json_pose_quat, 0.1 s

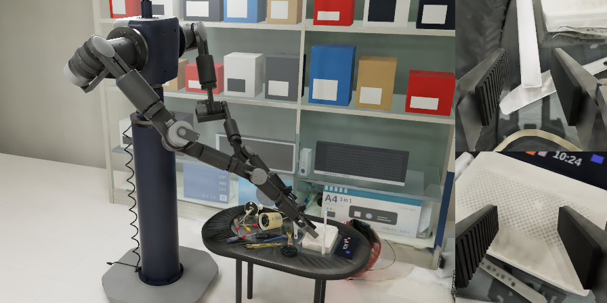R 716 -87 51, 68 23 -70, 33 -94 1, 48. L 632 30 46, 70 -12 -70, -16 -99 0, 35. Camera 953 -1674 947, -33 88 -34, 94 35 0
{"right": {"position": [0.716, -0.087, 0.051], "rotation": [0.061, -0.908, -0.156, -0.383], "gripper": 0.048}, "left": {"position": [0.632, 0.030, 0.046], "rotation": [0.032, 0.919, -0.075, 0.385], "gripper": 0.035}}

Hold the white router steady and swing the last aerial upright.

{"right": {"position": [0.715, -0.087, 0.048], "gripper": 0.050}, "left": {"position": [0.632, 0.030, 0.041], "rotation": [0.032, 0.918, -0.076, 0.389], "gripper": 0.037}}
